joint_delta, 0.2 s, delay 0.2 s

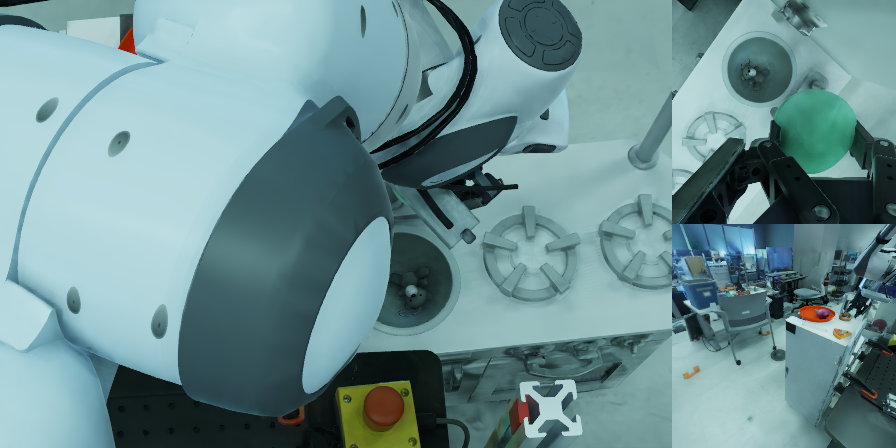R joints -17 32 -13 -118 38 149 -15, 520 -276 -54, 16 17 -97, 70 68 23, 56. Camera 64 -173 822, 42 -1 -91, -2 -100 0

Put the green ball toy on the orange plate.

R575289469414355432557460
